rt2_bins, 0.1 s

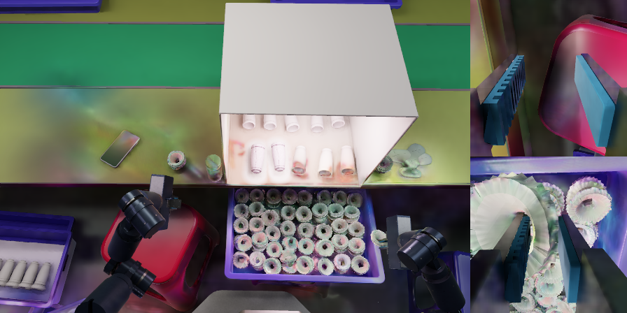R 357 -444 -45, 17 4 -98, -98 6 -17, 16. L 459 271 70, 32 -16 -93, -94 9 -33, 30. Camera 74 48 1158, 46 2 -89, 2 -100 -1

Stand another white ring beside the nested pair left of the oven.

0 137 112 142 126 123 124 255 117 111 119 122 136 131 174
